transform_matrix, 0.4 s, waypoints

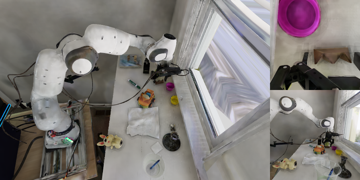R 682 103 15, -2 -1 -100, -100 9 2, 82. Camera 311 -471 720, 19 60 -77, 95 -31 0
matrix: -0.087 -0.996 -0.017 0.682 -0.996 0.087 -0.006 0.103 0.008 0.017 -1.000 0.015; gripper: 0.082

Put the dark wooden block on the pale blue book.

matrix: -0.060 -0.998 -0.002 0.680 -0.998 0.060 0.004 0.102 -0.004 0.002 -1.000 0.008
